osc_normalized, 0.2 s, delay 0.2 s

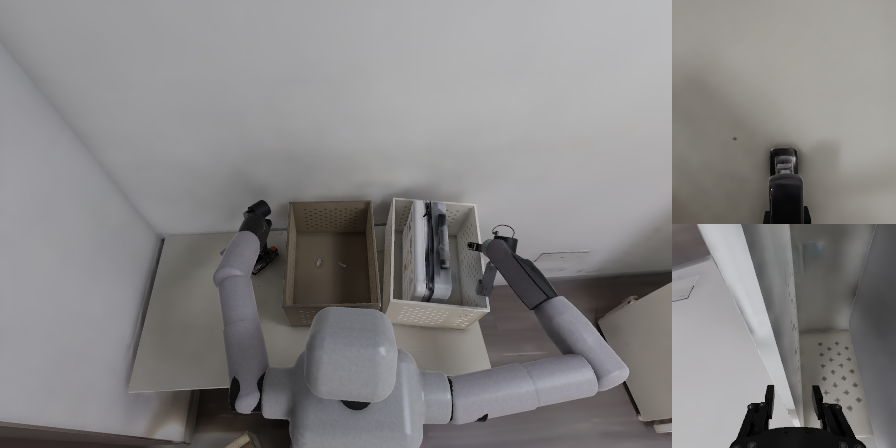R 501 -420 220, 55 -11 -83, 20 98 0, 39. L 526 348 47, -10 9 -99, 67 75 0, 29. Camera -115 29 1286, 54 3 -84, 4 -100 -1

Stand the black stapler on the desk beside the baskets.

[0.000, 0.000, 0.000, 0.000, 0.000, 0.000, -0.13, 0.001, -0.001, -0.002, -0.007, 0.001, -0.001, -0.64]
